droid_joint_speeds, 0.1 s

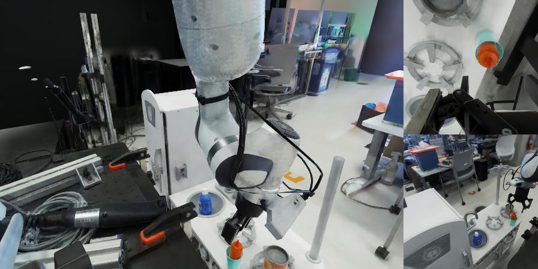R joints -29 63 16 -108 -9 160 -121, 526 -60 148, -9 23 -97, -94 -34 0, 72. Camera 222 -418 647, 44 80 -41, 88 -48 0

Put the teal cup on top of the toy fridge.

[0.05, 0.41, -0.05, 0.35, -0.04, 0.06, -0.03, 0.18]
